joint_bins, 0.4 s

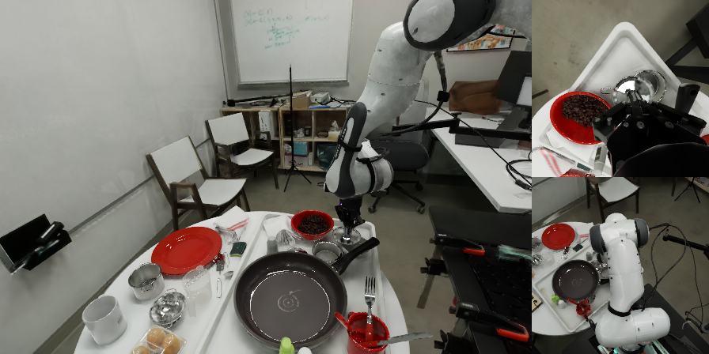R joints -30 53 -4 -119 25 172 -102, 407 -318 66, 1 1 -100, -70 72 0, 2. Camera 416 462 674, 30 -84 -45, -95 -30 -7

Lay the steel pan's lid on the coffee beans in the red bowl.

134 120 122 129 125 118 133 0
